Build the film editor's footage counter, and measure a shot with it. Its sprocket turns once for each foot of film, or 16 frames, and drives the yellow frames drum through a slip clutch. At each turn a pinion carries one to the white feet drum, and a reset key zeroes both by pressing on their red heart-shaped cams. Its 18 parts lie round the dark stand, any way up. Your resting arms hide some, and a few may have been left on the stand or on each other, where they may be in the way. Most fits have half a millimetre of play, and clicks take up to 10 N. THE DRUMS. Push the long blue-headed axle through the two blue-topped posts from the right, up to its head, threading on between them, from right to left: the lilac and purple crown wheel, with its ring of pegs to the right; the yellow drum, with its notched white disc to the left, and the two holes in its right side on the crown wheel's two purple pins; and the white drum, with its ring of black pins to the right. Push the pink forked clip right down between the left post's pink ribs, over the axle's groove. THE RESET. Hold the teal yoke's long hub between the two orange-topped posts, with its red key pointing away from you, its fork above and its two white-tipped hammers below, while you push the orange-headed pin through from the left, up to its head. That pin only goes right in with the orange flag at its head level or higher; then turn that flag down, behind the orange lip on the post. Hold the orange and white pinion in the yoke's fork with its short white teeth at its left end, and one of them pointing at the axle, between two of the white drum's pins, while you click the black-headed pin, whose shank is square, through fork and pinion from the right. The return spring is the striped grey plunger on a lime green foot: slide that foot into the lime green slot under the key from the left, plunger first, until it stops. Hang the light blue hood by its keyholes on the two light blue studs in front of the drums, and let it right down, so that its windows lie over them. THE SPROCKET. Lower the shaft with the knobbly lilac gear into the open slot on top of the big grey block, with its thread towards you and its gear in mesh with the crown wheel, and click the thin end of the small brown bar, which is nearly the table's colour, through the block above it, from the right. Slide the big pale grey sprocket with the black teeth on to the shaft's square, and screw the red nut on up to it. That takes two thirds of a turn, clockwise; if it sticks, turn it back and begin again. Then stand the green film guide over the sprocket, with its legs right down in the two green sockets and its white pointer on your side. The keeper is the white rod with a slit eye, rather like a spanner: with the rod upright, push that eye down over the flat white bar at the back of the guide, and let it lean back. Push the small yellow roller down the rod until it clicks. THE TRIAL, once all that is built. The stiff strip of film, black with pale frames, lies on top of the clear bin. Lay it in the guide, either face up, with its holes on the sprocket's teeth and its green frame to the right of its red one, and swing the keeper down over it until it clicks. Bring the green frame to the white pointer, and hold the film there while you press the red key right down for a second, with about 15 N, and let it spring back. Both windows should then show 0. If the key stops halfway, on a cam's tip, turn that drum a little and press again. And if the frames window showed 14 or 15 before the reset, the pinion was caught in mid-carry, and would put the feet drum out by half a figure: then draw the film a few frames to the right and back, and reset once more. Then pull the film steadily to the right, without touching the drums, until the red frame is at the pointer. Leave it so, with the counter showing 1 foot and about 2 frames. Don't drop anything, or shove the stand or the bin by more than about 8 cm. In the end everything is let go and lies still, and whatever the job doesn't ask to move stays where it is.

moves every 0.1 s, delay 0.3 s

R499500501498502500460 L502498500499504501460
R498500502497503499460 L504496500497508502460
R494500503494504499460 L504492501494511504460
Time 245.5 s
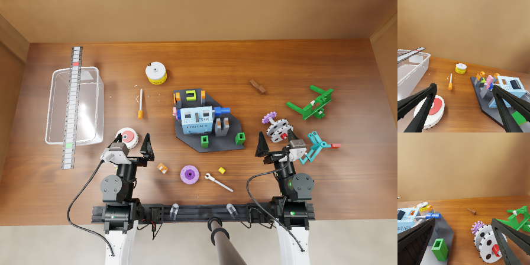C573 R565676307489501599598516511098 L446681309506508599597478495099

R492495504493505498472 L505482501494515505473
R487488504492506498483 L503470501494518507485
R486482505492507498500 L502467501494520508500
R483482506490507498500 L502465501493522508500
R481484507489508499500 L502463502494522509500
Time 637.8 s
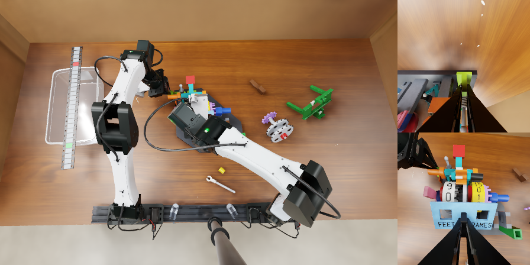C573 R502682322497584555600500505010 L473712360539592503492500600010

L502502501
L502502500501499498491
hold
hold
L500501499
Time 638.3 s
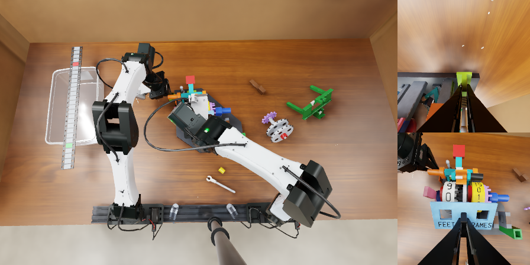C573 R502682322497584555600500505010 L474714359541591503492501600010

L502501499
L504501499
L506500499
L507500499
L509501500
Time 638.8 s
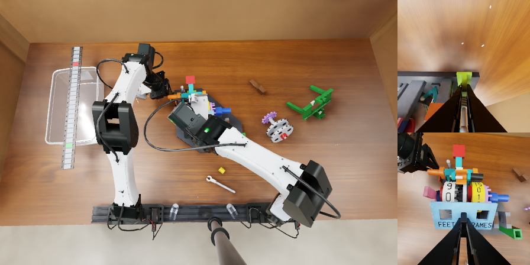C573 R502682322497584555600500505010 L474714359542591503491501600010

L508500499
L508500499
L508501499
L508501499
L507501499
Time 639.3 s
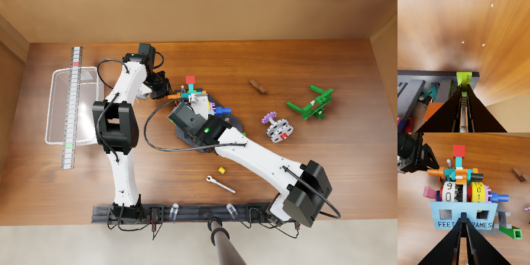C573 R502682322497584555600500505010 L475714359542591503490501599010

L507501499
L507500499
L506501499
L506501499
L506501499
L505501499
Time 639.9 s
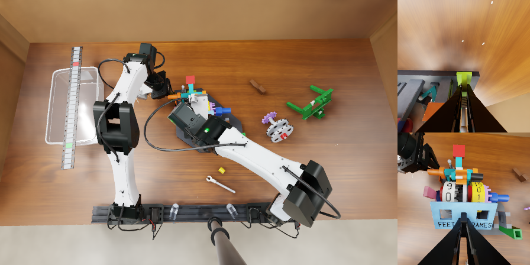C573 R502682322497584555600500505010 L475714360541591504490501600010

L505501499
L504501499
L504501499
L504501499
L504501499
L504501499
L504501499
L504501499
L504501499
L501501500
L498502500
L497502501
L496503501
L499503501
L502503501
L504503501
L506503501
L508503502
L509503502
L509502502
L509503502
L508503502
L508502502
L508503502
L507503502
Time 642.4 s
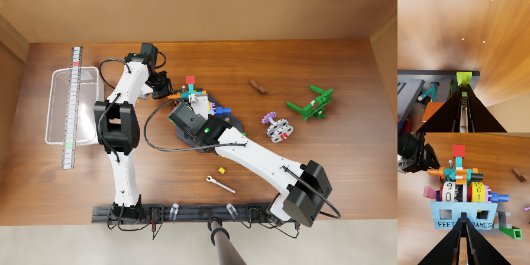C573 R502682322497584555600500505010 L476714359540591504490500600010

L506503502
L505503502
L505503502
L503503502
L502502502
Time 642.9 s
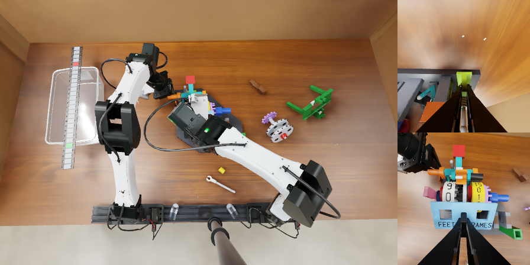C573 R502682322497584555600500505010 L477714359540591504490500600010

L501502502
L501502502
L501502501
L501502501
L500502501
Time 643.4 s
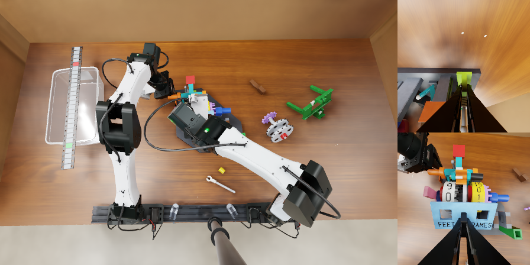C573 R502682322497584555600500505010 L478714360540591504491500600010

L500502501
L500502501
L500502501
L500502501
L500502501
L503502501
L506501501
L509501502500501498491
L511500502
L512500501
L514500501501500497491
L515499501501500497491
L514499501500500496491
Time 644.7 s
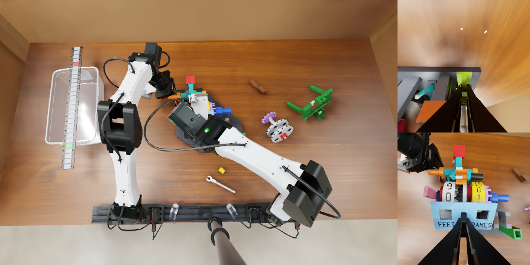C573 R502682322497584555600500505010 L479714360541591503491500600010

L513499500500500496491
L513499500500501496491
L512499500500501497491
L510498500501501497491
L510498500501501497491
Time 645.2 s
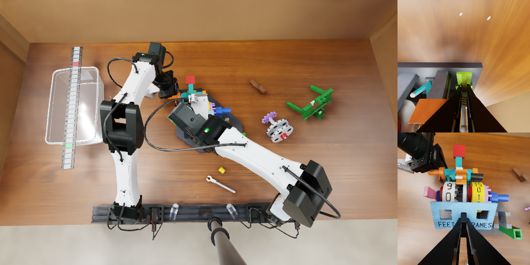C573 R502682322497584555600500505010 L482714360541591504492500600010

L509499500500501497491
L509499500500501497491
L509498500501501497491
L509498500501501497491
L509499500500501497491
L509499500500501497491
L509499500501501497491
L509498500501501497491
L509499500500501497491
L509499500500501497491
L509499500501501497491
L509498500501501497491
L510498500500501495491
L512498501500502494491
L512499502501502493491
L513499502501502492491
L512499502500502493491
L512498502500502493491
L512498502501502493491
L512499501501502493491
L513499501501502493491
L513500501501502493491
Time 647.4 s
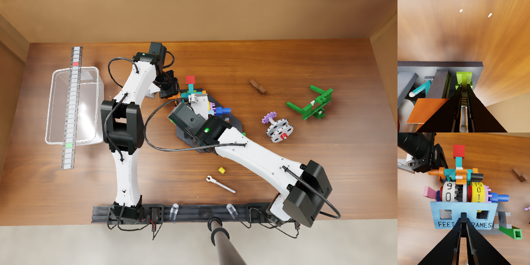C573 R502682322497584555600500505010 L483714360542591503491500600010

L513500501501502493491
L512500501501502493491
L512500502501502493491
L512500502501502493491
L512499502501502493491
L512499502501502493491
L512499502501502493491
L512499502501502493491
L512499502501502493491
L512499502501502493491
L512499502501502493491
L512499502501502493491
L512499502501502493491
L512499502501502493491
L512499502501502493491
L512499502501502493491
L512499502501502493491
L512499502501502493491
L512499502501502493491
L512499502501502493491
L512499502501502493491
L509499502501501495491
L506500501500501497491
L503500501
L501500501500501499491
L499500501500500500491
L499500502
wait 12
L499500502501500500514
L499500502501500500505
hold
L496494499
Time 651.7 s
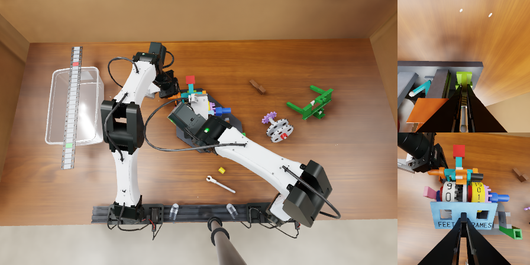C573 R502682322497584555600500505010 L483714360542591503491501600011

L496494500
L496494500
L496494500
L496494501
L496495501
L497495501
L497495501
L497495501
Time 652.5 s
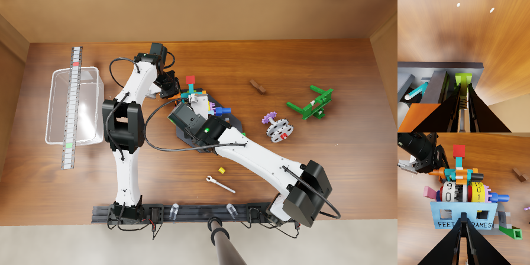C573 R502682322497584555600500505010 L484716361543590503492501600014

L497495501
L497495501
L498495501
L499495501
L499497500
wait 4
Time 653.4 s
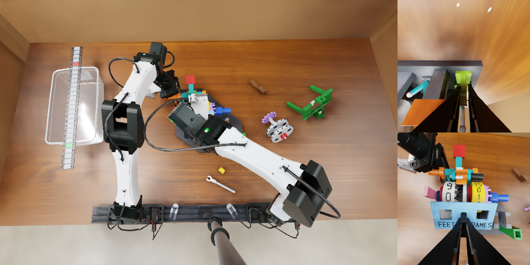C573 R502682322497584555600500505010 L484714361543590504492500600014

L496491498499500500500
L491482495498501500500
L489471497
L488465499503501499500
L484453496506499499500
L478441491509498499500
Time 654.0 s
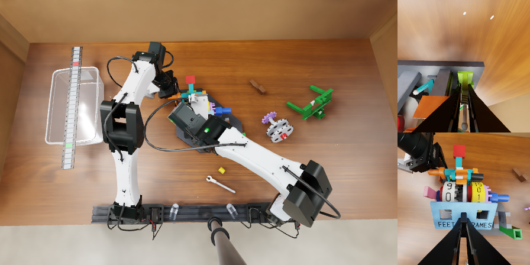C573 R502682322497584555600500505010 L482713359542591501492502600014

L475436483510497500500
L477440478511498500500
L478449471510499500500
L477453468511499500500
L476461465513501501500
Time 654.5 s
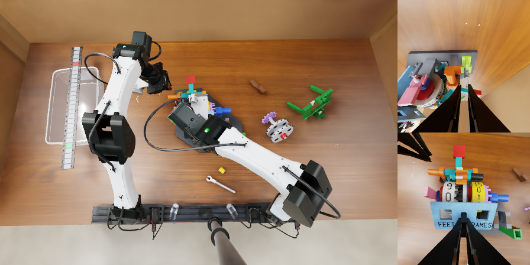C573 R502682322497584555600500505010 L475691355543590511490493599014

L476467463516504502500
L479487471518509504500
L483504477519513505500
L493525484516517506500
L501536487514520506500
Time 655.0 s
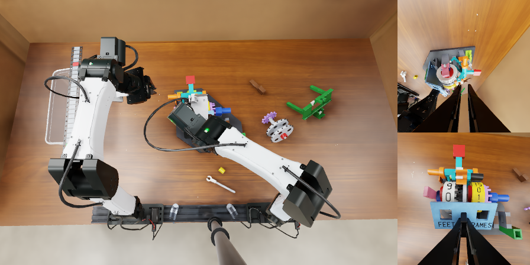C573 R502682322497584555600500505010 L466672340542586529490473596014

L511537488513522505500
L516535487512523505500
L522529485512524504500
L525526484513524504500
L531522480513525504500
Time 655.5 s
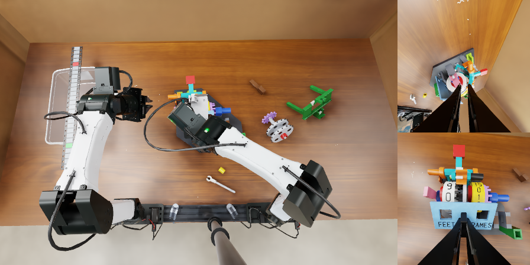C573 R502682322497584555600500505010 L462682333542581541511451586014

L533520478513524503500
L535516475513524503500
L535515473513524503500
L535513471513523502500
L533512469514523502500
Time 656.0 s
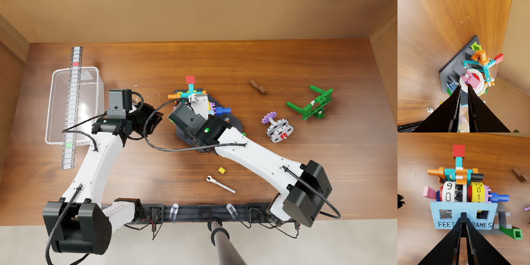C573 R502682322497584555600500505010 L470692325548576543537438569014

L531510468513522501500
L527509471511520501500
L523507477509516500500
L519507480507514500500
L516507482505512500500
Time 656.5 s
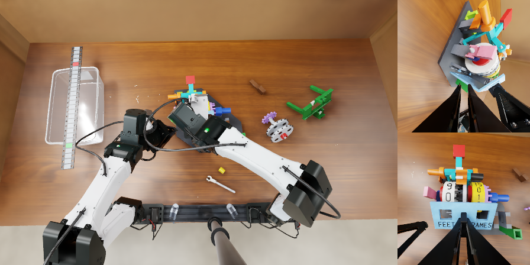C573 R502682322497584555600500505010 L482698311558569543556428540014

L514506485504510499500
L513504488503509499500
L511504490502507499500
L510504491501507499500
L509504491501506499500
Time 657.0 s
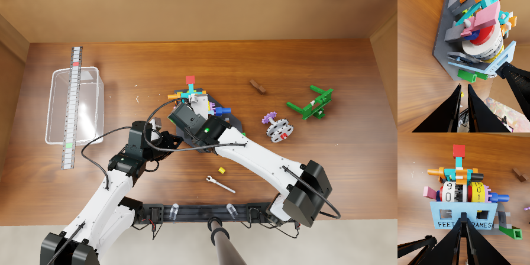C573 R502682322497584555600500505010 L486699305562566542561425527014

L510505491501506499500
L510505490501507499500
L508504493500506499500
L507503495500505499500
L507502497500504499500
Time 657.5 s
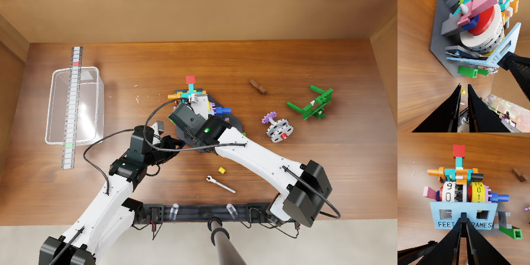C573 R502682322497584555600500505010 L488700302564565541562424522014

L506502497499504499500
L506501498499503499500
L506501498499503499500
L505502498
L503502499
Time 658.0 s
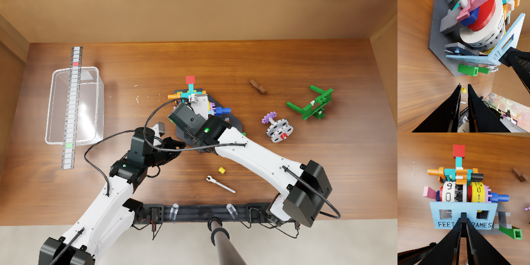C573 R502682322497584555600500505010 L488701301565564540562424520014

L502502500
hold
hold
hold
hold
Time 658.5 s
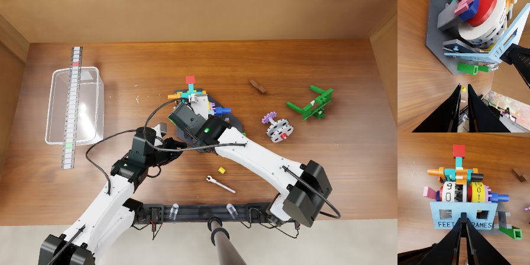C573 R502682322497584555600500505010 L490701301567564538562424519014

R499500502
R498499504501499501491
R499499506
R499500508
R500501505
R498501503
R497501502
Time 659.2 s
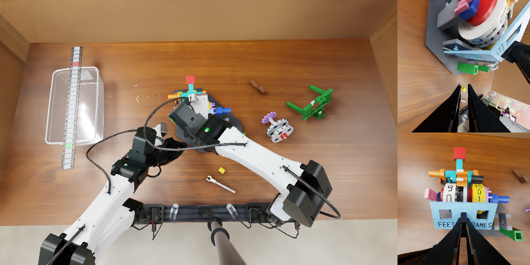C573 R502682323497583555600500505010 L490702301567564538562424519014

R497501502
R497501501
R497501501
R498500501
hold
hold
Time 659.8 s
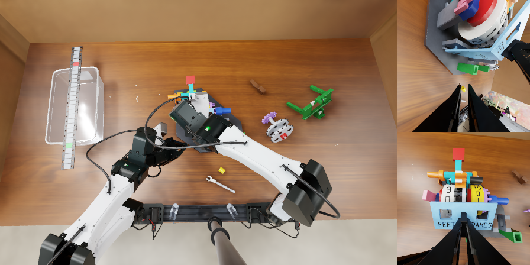C573 R502682324497583555600500506010 L490702301567564538562424519014

R499499501
R499499501
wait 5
R499498501
R499497502
R499497502
R499497501
hold
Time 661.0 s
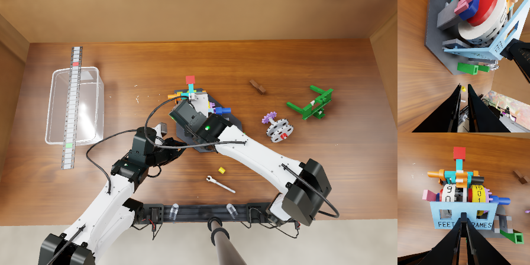C573 R501682324496583555600500506010 L490702301567564538562424519014

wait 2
R500499500
R500499501
R501499502
R501499502
R501499502
R500500502
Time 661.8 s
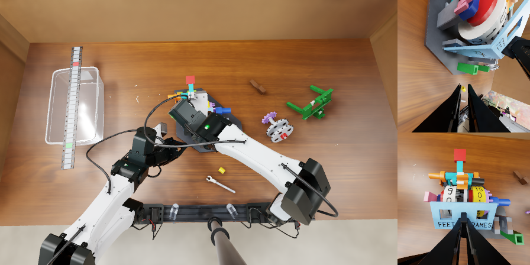C573 R501682325496583555600501506010 L490702301567564538562424519014

R500500502
R500500502
R499500502
R499500502
R499500502
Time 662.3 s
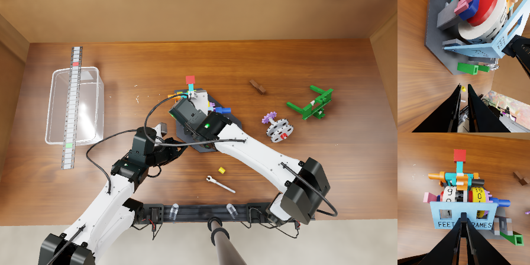C573 R501682325496583555600501506010 L490702301567564538562424519014

R499499502
R500499502
hold
R500499501
R500500502
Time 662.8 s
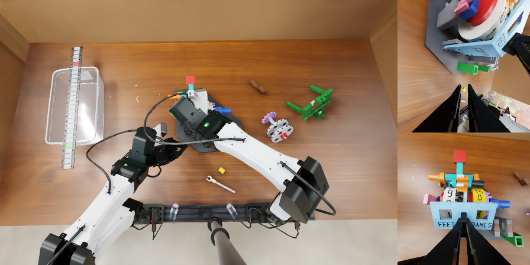C573 R501682326496583555600500506010 L490702301567564538562424519014

hold
hold
hold
hold
R501501501
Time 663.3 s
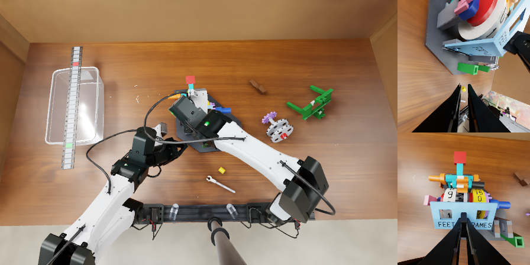C573 R501681327496583555600501506010 L490702301567564538562424519014

R501503501
R501504501
R501506501500501499491
R501508501
R501509501
R501509500
R502512499
R502511499
R502511499
R502511499
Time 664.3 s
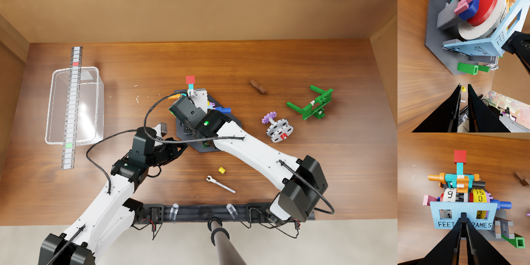C573 R501682327496584555600501506010 L490702301567564538562424519014

R502511499
R502511499
R502511499
R503510498
R502510498
R502509497
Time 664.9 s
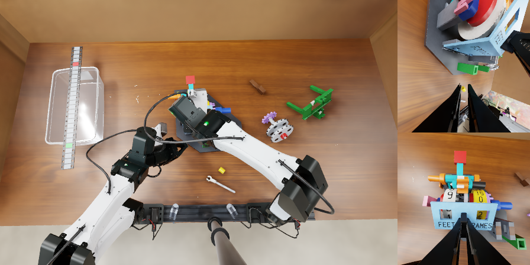C573 R501683327496583555600501506010 L490701301567564538562424519014

R502509496
R502509496
R502508496
R501506496
R501506496
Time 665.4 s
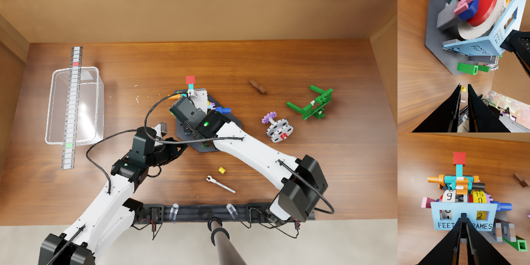C573 R501683328496582557600501505010 L490701301567564538562424519014

R501506496
R501506496
R501506496
R501506496
R501506496
R501506496
R501506496
R501506496
R501504496500500500491
R500503497501500500491
R500503496502500500491
R500502497503500500491
R501503497
R501504496
R501506495500500499491
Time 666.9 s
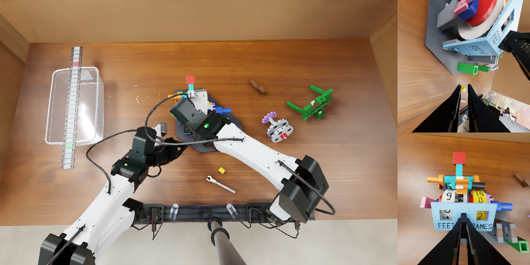C573 R501684328496581558600501505010 L490701301567564538562424519014

R502508495498499499491
R502509494
R502510494497499498491
R502509494497499498491
R502508494497499498491
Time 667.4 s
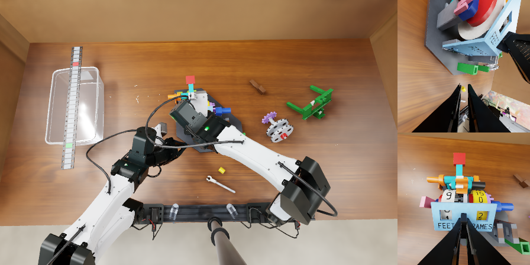C573 R501684327496580560600501505010 L490701301567564538562424519014

R502508494497499498491
R502507494497499498491
R502507494497499498491
R502507494497499498491
R502506494497499498491
R502506495497499498491
R502506495
R501505496
R501505496
R502505497
R502505497
R502504497
R502504497
R502504498
R502504498
R502504497
R502504497
R502504497
R502504497
R501501499499500500491
R500498500500500500491
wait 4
R500499500500500500531
R500499500500500500531
R498496502501500501521
R495489506504501503500
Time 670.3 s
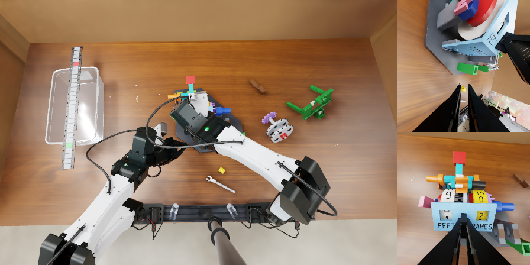C573 R501685327496581559600501506014 L490701301567564538562424519014

R496489506504501503500
R496490506504501503500
R496490505504501503500
R497490505504501502500
R501485496502500500500
R503479488500500499500
R508472490501497501500
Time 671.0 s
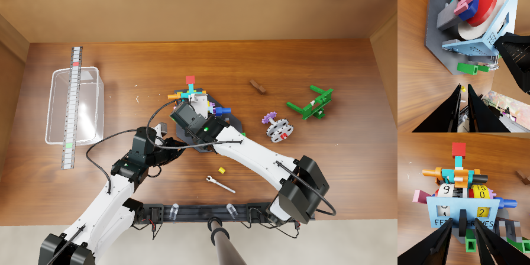C573 R501687326497582557600500506040 L490701301567564538562424519014

R510464497504494505500
R521466508506490505500
R531476515505486503500
R536491516502486500500
R536500512500484498500
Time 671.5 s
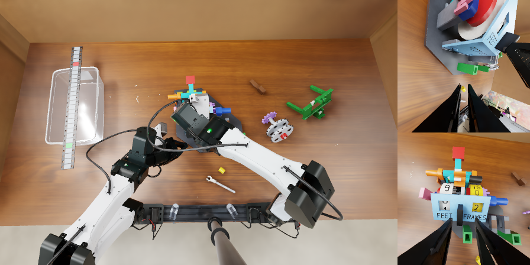C573 R504679325493580559600501510040 L490701301567564538562424519014

R533502511501483498500
R535501511501482499500
R534502512502482499500
R533505511502482500500
R531508510502482500500
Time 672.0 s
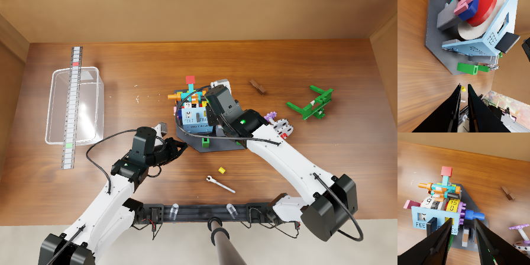C573 R519676334487577562598502519040 L490701301567564538562424519014

R518506503501485500500
R516507503501485500500
R520509506502485501500
R530514510502486501500
R519515504500487501500
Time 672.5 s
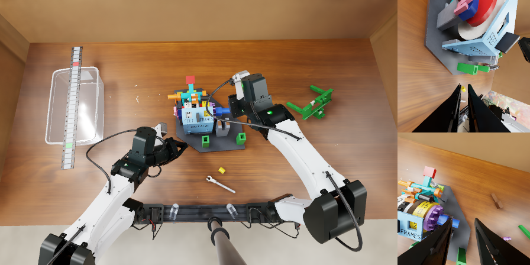C573 R534678342480575563595500531040 L490701301567564538562424519014

R515520503499486500500
R516526505499486501500
R525530509499487501500
R516526503498488501500
R514526503499488501500
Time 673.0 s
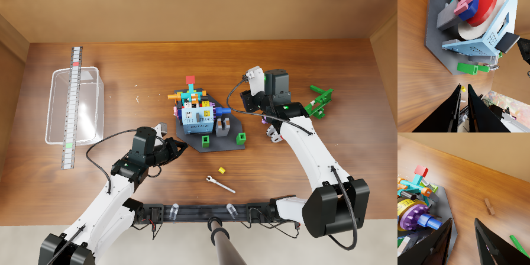C573 R546680349473572564591498540040 L490701301567564538562424519014

R515526505500487502500
R523532508499488502500
R515526503499489502500
R513522504500488502500
R514519508502488502500
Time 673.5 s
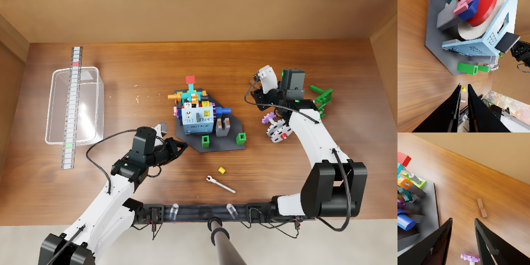C573 R558690355468572562588498547040 L490701301567564538562424519014

R521524512502489502500
R514515511503491502500
R511509511504491503500
R509506511504491503500
R512508511504492503500
